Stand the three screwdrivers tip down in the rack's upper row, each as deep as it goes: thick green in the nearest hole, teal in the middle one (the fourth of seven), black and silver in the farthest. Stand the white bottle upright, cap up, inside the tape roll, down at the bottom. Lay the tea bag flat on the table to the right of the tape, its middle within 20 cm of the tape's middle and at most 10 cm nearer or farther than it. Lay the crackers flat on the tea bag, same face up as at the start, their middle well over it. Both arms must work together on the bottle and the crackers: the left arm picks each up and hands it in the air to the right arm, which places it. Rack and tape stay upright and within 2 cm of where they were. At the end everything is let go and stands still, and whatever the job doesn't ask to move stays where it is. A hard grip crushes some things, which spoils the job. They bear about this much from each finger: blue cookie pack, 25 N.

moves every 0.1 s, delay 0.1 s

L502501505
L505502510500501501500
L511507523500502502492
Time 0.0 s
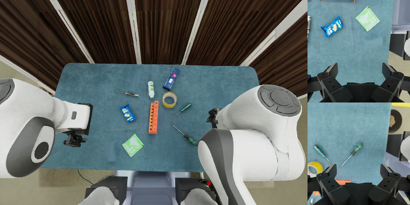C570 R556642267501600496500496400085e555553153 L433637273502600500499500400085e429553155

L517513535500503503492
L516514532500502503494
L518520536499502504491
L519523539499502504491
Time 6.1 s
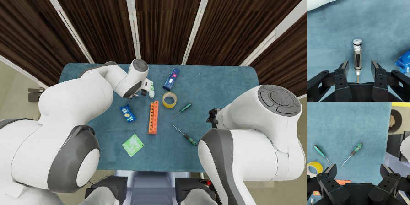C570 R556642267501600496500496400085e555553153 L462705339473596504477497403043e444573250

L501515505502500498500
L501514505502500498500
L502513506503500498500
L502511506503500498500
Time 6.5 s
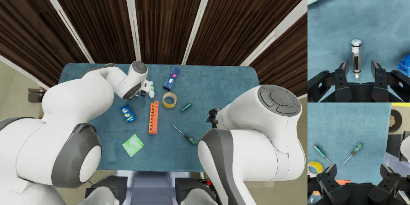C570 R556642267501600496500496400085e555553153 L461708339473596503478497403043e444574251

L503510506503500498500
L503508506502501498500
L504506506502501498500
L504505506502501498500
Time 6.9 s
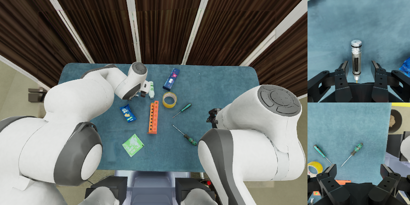C570 R556642267501600496500496400085e555553153 L460710339473596504478497402043e444575252

L504505506502501498500
L504505506502501498500
L503505505
L502505504501500498460
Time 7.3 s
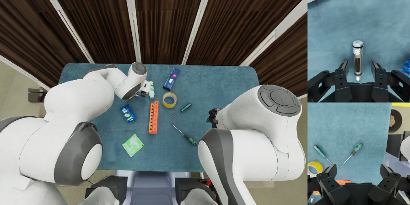C570 R556642267501600496500496400085e555553153 L461710340473596505478499403043e444575252

L502505503501500499460
L501505501500500499460
L501503497500500499469
L500502496500500499479
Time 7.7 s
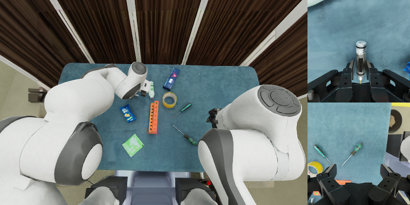C570 R556642267501600496500496400085e555553153 L461710341474596506477500403019e444575252

L499503496499500499484
L499503496499500499484
L499503496499500499484
L499503496
L499503496
L499503496
L499503496
L499503496
L499503496
L499503496
L499503496
L499503496
L499503496
L499503496
L499503496
L499503496
L499503496
L499503496
L499503496
L499503496
L499499496
L499496496
L500487495
L500478495
L503466495499499494490
L506455494498498490490
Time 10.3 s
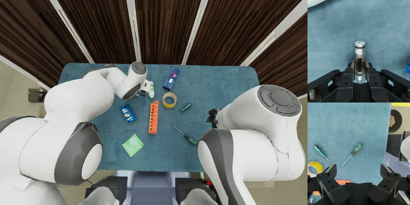C570 R556642267501600496500496400085e555553153 L462709341475597506478500403016e444575251

L510448492497497484490
L512446489497496480490
L515447485496496478490
L518450483495496476490
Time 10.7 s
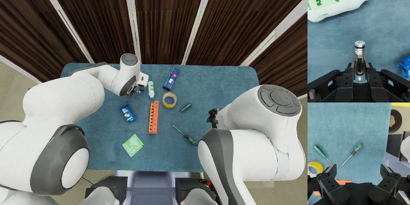C570 R556642267501600496500496400085e555553153 L465699342491600503483502402016e438570248

L521453483495496475490
L522455482495497475490
L523456482494497475490
L524456480493498475490
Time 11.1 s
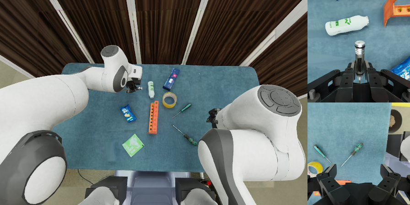C570 R556642267501600496500496400085e555553153 L470689341518598500491502400016e431566244

L525455480492498475490
L527455480492499474490
L528455481492499474490
L529455481492499474490
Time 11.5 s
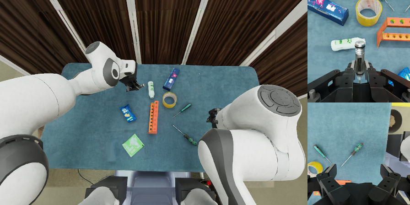C570 R556642267501600496500496400085e555553153 L476680339543590496497497400016e426564241

L530454482492500474490
L531454483493500473490
L532453485493500473490
L533453486492500472490
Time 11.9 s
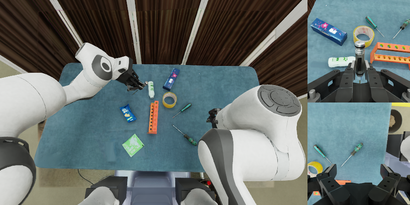C570 R556642267501600496500496400085e555553153 L483671336565576493501490401016e422563240

L534454486492501472490
L535455486492502471490
L537459487492502471490
L538463487492502470490
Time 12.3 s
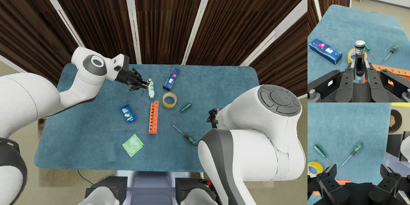C570 R556642267501600496500496400085e555553153 L490661333582557490502480402016e418563239

L535472489494502473490
L530479490495503477490
L524483491497503481490
L519486492499503485490
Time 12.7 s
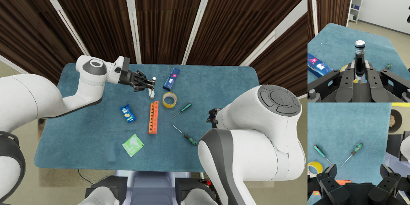C570 R556642267501600496500496400085e555553153 L497658330592537488499472404016e415566242

L515487493500503488490
L513487493500504490490
L511485493501504491490
L510485494501504492490
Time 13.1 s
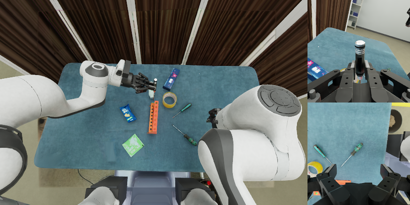C570 R556642267501600496500496400085e555553153 L500660329594531488498470405016e413569245

L510485495502504493490
L509483495502504493490
L509482496502504493490
L509481496502504494490
